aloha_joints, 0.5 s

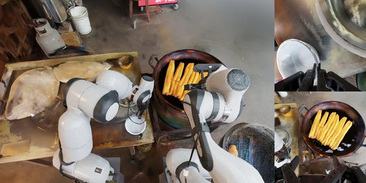R joints -5 -63 -6 -160 0 124 -9, 348 -304 448, 48 1 -88, 0 -100 -2, 90. L joints -19 24 -16 -131 4 133 -101, 350 -8 63, -30 16 -94, 84 -43 -34, 7. Camera -95 -13 1162, 52 2 -86, -1 -100 -2
[-0.328, 0.413, -0.274, -2.278, 0.075, 2.325, -1.768, 0.08, -0.092, -1.107, -0.103, -2.789, 0.002, 2.160, -0.163, 1.00]

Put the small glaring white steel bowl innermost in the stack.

[-0.315, 0.296, -0.293, -2.241, 0.073, 2.173, -1.660, 0.00, -0.092, -1.107, -0.103, -2.789, 0.002, 2.160, -0.163, 1.00]
